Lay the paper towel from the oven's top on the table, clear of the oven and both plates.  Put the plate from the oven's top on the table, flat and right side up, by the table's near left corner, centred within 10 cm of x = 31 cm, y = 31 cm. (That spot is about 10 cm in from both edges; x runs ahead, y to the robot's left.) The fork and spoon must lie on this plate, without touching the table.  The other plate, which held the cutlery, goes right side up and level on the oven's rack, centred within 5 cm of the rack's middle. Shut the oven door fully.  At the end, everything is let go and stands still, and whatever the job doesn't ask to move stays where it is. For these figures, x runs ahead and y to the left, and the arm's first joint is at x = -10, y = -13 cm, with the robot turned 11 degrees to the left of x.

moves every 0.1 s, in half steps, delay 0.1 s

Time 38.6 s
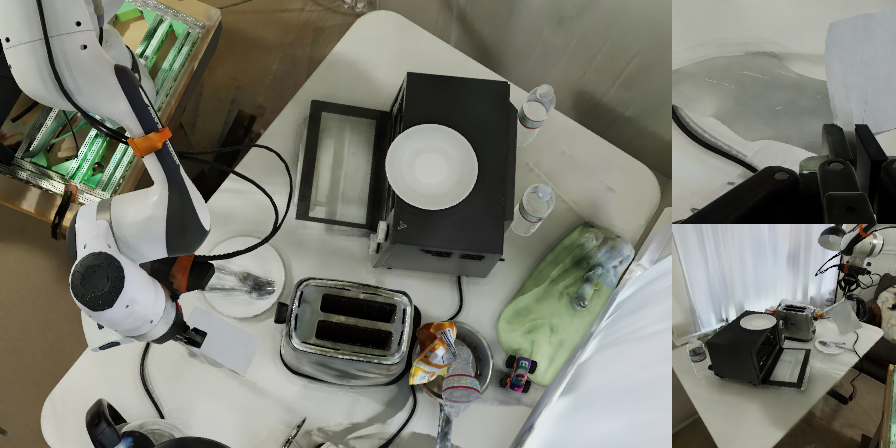C573 R436798295510599496591490460009e399695408

hold
hold
hold
hold
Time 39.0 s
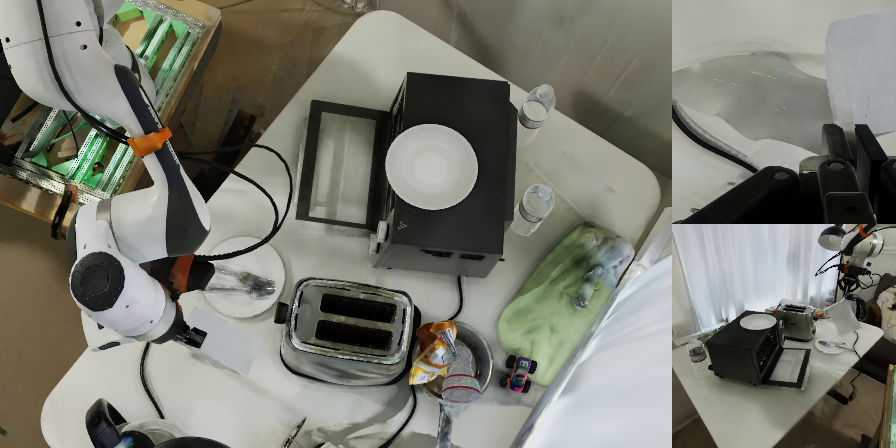C573 R436799295510599496591490460009e399695408

hold
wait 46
R508514476
R517526450500502500491
R521530443
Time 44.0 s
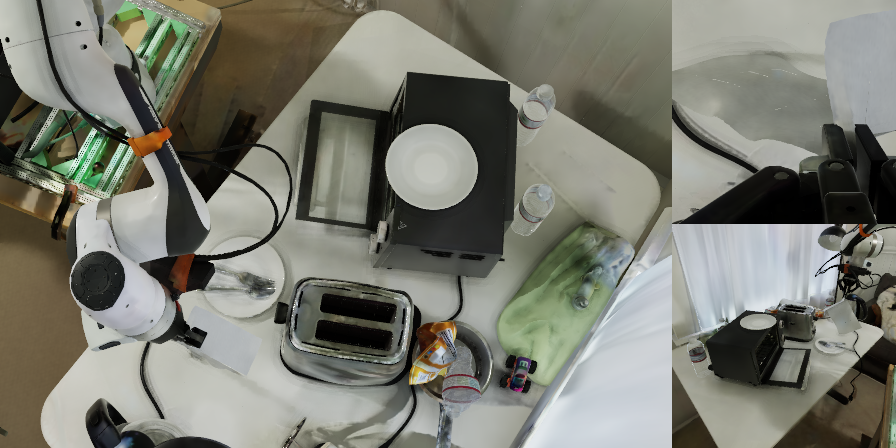C573 R436799295510599496591490460009e400695407

R524544424500504500491
R524556411
R519548422
R511562423502500499491
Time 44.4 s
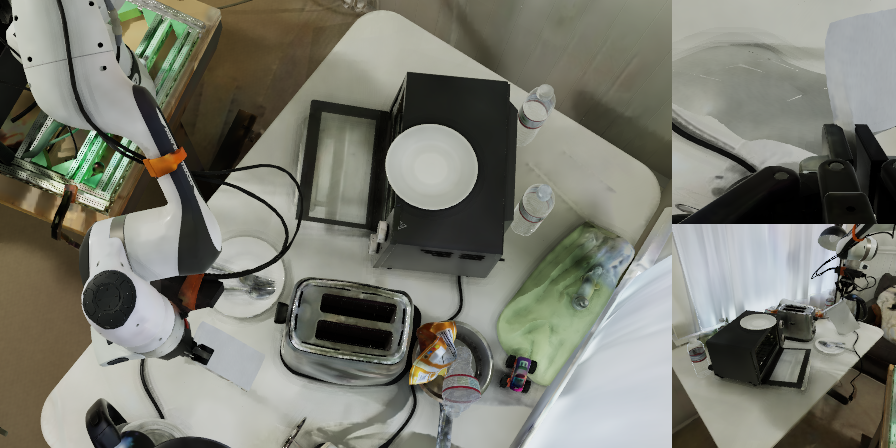C573 R439803288509599495590490457009e405699402

R505572425
R504558438
R495568442501498497491
R490576446
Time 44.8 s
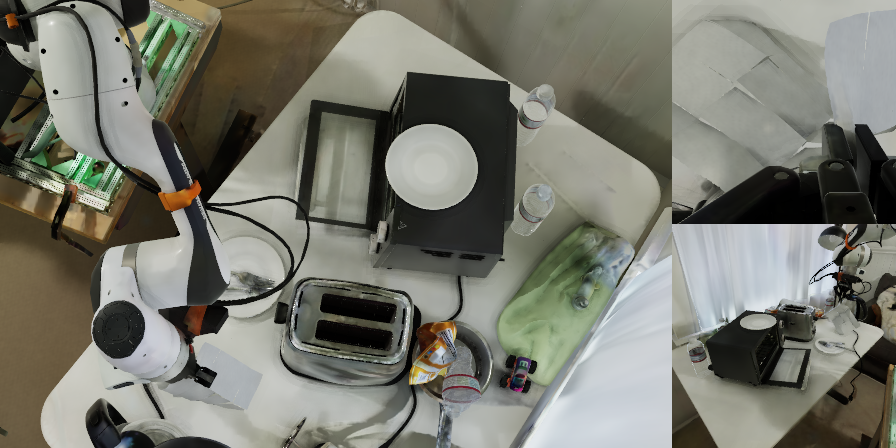C573 R438812281507600495589491455009e411705395

R493566453500498496491
R488576458
R487584462500500496491
R492570469
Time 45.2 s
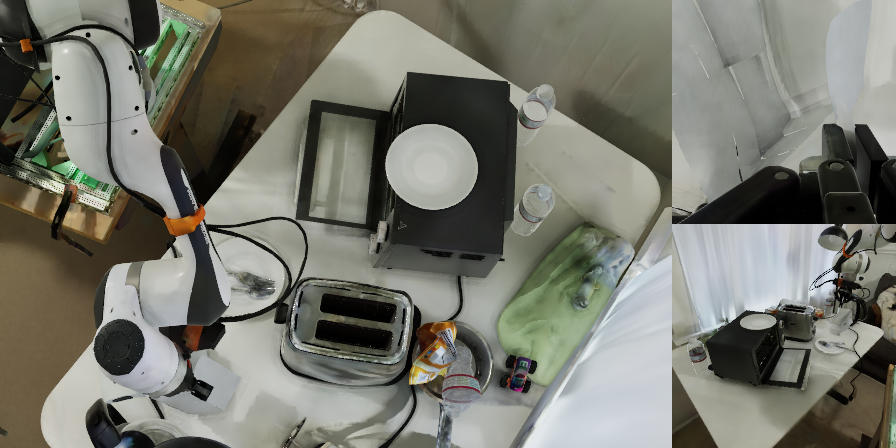C573 R435821277507600495588492454009e414710390

R491578478
R490584487500500496491
R494570490
R491578504
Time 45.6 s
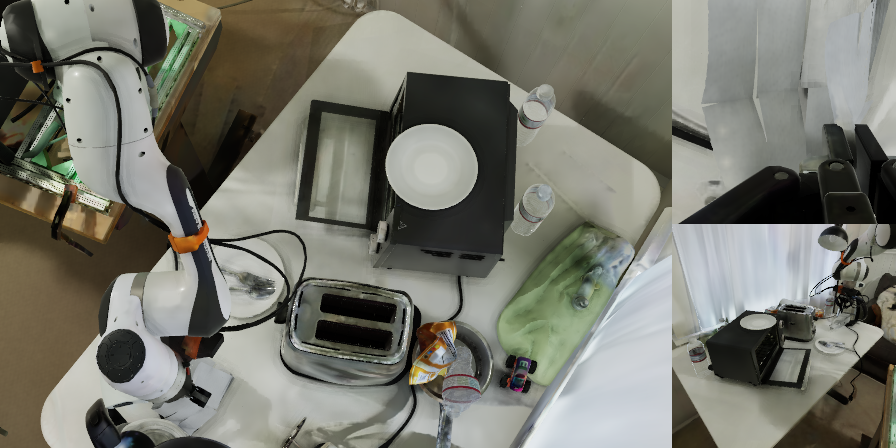C573 R433831276506600495588492453009e415714386

R489582517502500493491
R492570518502498493491
R489576526502500493491
R489574528
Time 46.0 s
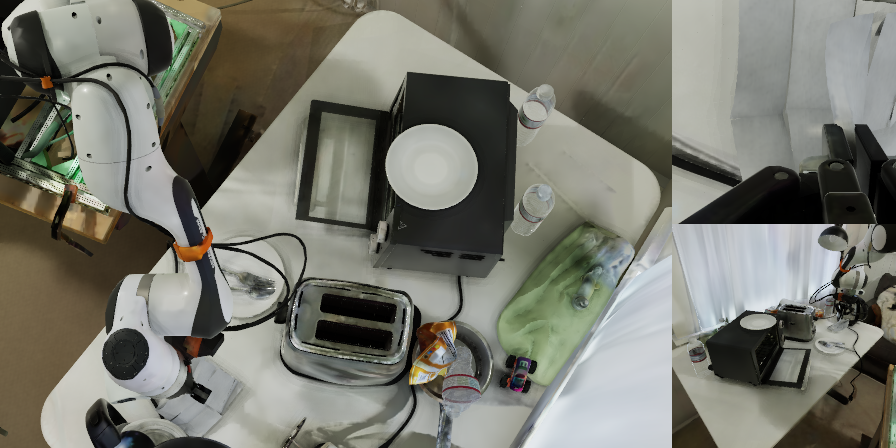C573 R431841279506600495587492452009e417716384

R490566525
R495562526
R500552523
R503546520
